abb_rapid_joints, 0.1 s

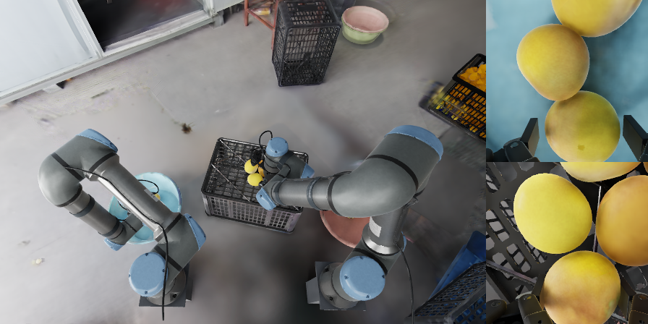R joints -44 -110 -126 -34 90 -3, 417 -78 323, 0 0 -100, 75 -66 0, 64. L joints -37 -156 -130 16 90 52, 336 544 46, 0 0 -100, 0 -100 0, 79. Camera -109 44 1409, 51 0 -86, 2 -100 1
T_ROB_R: MoveAbsJ [-43.9,-110.1,-126.0,-33.7,90.3,-3.2], vmax, fine, tool0;
T_ROB_R: g_MoveTo 64.4;
T_ROB_L: MoveAbsJ [-37.2,-155.8,-129.8,15.5,89.8,52.1], vmax, fine, tool0;
T_ROB_L: g_MoveTo 79.0;

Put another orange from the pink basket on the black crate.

T_ROB_R: MoveAbsJ [-43.9,-110.6,-126.2,-32.9,90.3,-3.2], vmax, fine, tool0;
T_ROB_R: g_MoveTo 87.4;
T_ROB_L: MoveAbsJ [-37.2,-156.9,-129.1,16.1,89.8,52.1], vmax, fine, tool0;
T_ROB_L: g_MoveTo 39.5;
